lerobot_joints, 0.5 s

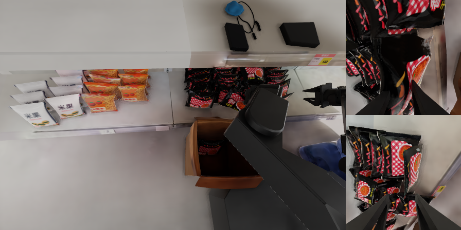R joints -33 1 4 -78 -47 -74 52, 556 -201 185, 51 15 -85, -81 -26 -53, 39. L joints 72 -23 -100 67 27 -36 -40, 555 121 169, 38 -4 -92, -89 25 -38, 25. Camera 245 573 820, 35 -13 -93, -10 -99 10
{"right_j1.pos": -32.8, "right_j2.pos": 0.7, "right_j3.pos": 4.0, "right_j4.pos": -78.4, "right_j5.pos": -47.1, "right_j6.pos": -73.6, "right_j7.pos": 51.6, "right_grip.pos": 39, "left_j1.pos": 71.8, "left_j2.pos": -23.3, "left_j3.pos": -100.2, "left_j4.pos": 66.6, "left_j5.pos": 27.4, "left_j6.pos": -35.8, "left_j7.pos": -40.4, "left_grip.pos": 25}

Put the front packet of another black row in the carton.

{"right_j1.pos": -32.8, "right_j2.pos": 0.7, "right_j3.pos": 4.0, "right_j4.pos": -78.4, "right_j5.pos": -47.1, "right_j6.pos": -73.6, "right_j7.pos": 51.6, "right_grip.pos": 40, "left_j1.pos": 72.2, "left_j2.pos": -23.9, "left_j3.pos": -99.6, "left_j4.pos": 67.2, "left_j5.pos": 27.4, "left_j6.pos": -35.8, "left_j7.pos": -40.5, "left_grip.pos": 21}
